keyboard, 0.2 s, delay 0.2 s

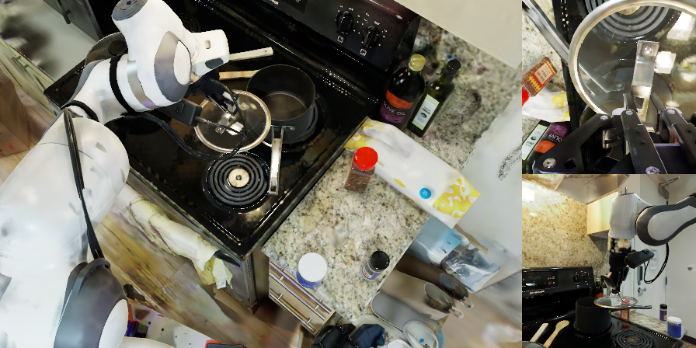R -79 806 565, 38 92 7, -76 27 59, 18. Camera 1003, -1 89 45, 100 1 0

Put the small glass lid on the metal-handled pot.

> d19 r3 w18 i1 x18
